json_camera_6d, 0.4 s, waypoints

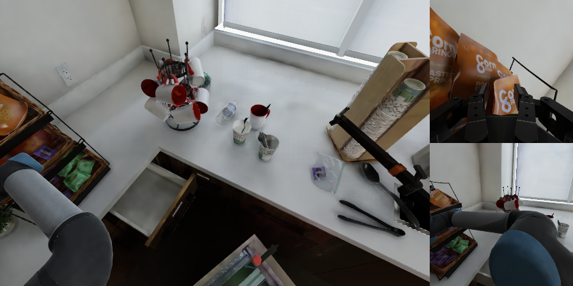R -733 -68 552, -40 -74 53, 78 -59 -23, 36. Camera 817, 0 -60 -80
{"arm": {"position": [-0.733, -0.068, 0.552], "rotation": [-0.480, -0.324, -0.815, 0.779, -0.585, -0.226], "gripper": 0.036}}

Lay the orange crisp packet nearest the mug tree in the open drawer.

{"arm": {"position": [-0.727, -0.082, 0.555], "rotation": [-0.480, -0.326, -0.815, 0.778, -0.588, -0.223], "gripper": 0.036}}
